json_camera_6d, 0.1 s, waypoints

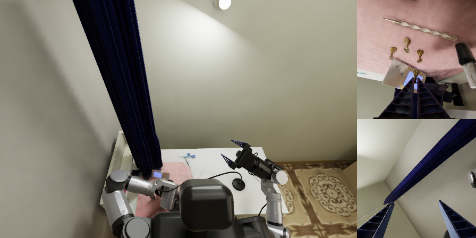R 245 145 880, -84 -55 0, -55 83 5, 84. L -106 426 1132, -21 23 95, -86 42 -29, 8. Camera 1184, -1 -68 -73
{"right": {"position": [0.245, 0.145, 0.880], "rotation": [0.028, -0.043, 0.999, -0.549, 0.834, 0.051], "gripper": 0.084}, "left": {"position": [-0.106, 0.426, 1.132], "rotation": [0.465, 0.878, -0.113, -0.861, 0.418, -0.291], "gripper": 0.008}}

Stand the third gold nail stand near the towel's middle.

{"right": {"position": [0.245, 0.145, 0.880], "rotation": [0.031, -0.041, 0.999, -0.547, 0.836, 0.051], "gripper": 0.085}, "left": {"position": [-0.102, 0.426, 1.144], "rotation": [0.415, 0.905, -0.094, -0.885, 0.378, -0.273], "gripper": 0.002}}
